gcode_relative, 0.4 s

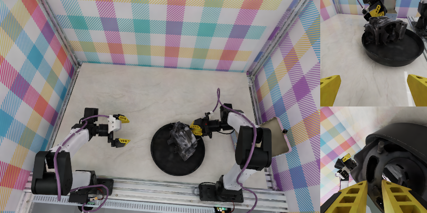R 285 -164 104, -1 91 -42, -54 -36 -77, 18. L 243 152 132, 16 -92 -35, -99 -17 1, 92. Camera -90 -10 1000, 48 1 -88, 5 -100 1

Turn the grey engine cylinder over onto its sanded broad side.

T1 G91 G1 X3.9 Y1.3 Z-2.6 A-1.1 B0.2 C1.4 S0.0
T2 G91 G1 X0.0 Y0.0 Z0.0 A0.0 B0.0 C0.0 S93.0
